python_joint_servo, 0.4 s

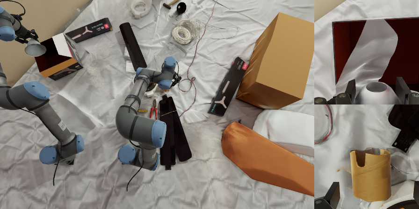R joints -105 -108 -98 -63 90 119, 530 -525 134, 0 0 -100, -71 71 0, 88. L joints -66 -132 -36 -96 90 -4, 779 439 312, 9 3 -100, 44 -90 1, 50. Camera -15 -449 1318, 30 0 -95, -1 -100 0
right.servo_j([-1.832, -1.881, -1.719, -1.107, 1.574, 2.082])
right.gripper.move(0.088)
left.servo_j([-1.157, -2.300, -0.636, -1.680, 1.567, -0.062])
left.gripper.move(0.050)

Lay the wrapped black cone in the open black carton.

right.servo_j([-1.837, -1.913, -1.743, -1.056, 1.573, 2.061])
left.servo_j([-1.158, -2.299, -0.668, -1.647, 1.567, -0.064])
left.gripper.move(0.032)
